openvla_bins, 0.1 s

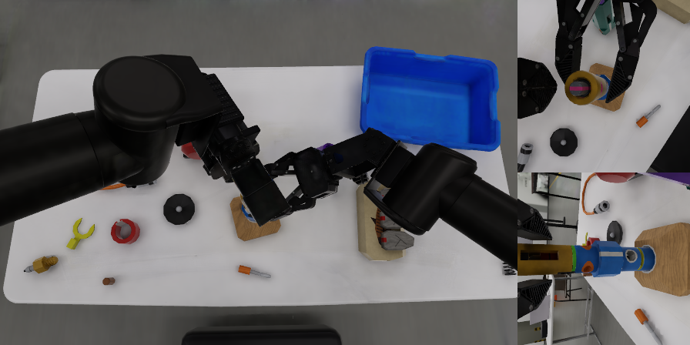R -13 53 660, -82 38 43, 29 92 -26, 47. L -41 0 634, 4 26 96, -85 52 -11, 0. Camera 849, -1 -27 -96

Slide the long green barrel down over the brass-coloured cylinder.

130 127 127 128 128 128 117 127 126 124 128 128 128 0
